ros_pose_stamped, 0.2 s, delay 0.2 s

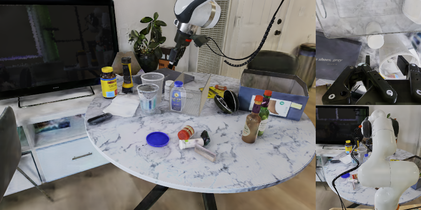R 839 -64 187, 27 15 -95, -42 91 3, 58. Camera 152 596 460, 69 -56 -46, -63 -77 1
pose: {position: {x: 0.8393, y: -0.0635, z: 0.1866}, orientation: {x: -0.208, y: 0.965, z: 0.046, w: 0.151}}
gripper: {position: 0.0575}

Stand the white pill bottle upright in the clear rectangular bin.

pose: {position: {x: 0.8504, y: -0.0628, z: 0.1596}, orientation: {x: -0.221, y: 0.964, z: 0.035, w: 0.146}}
gripper: {position: 0.0571}
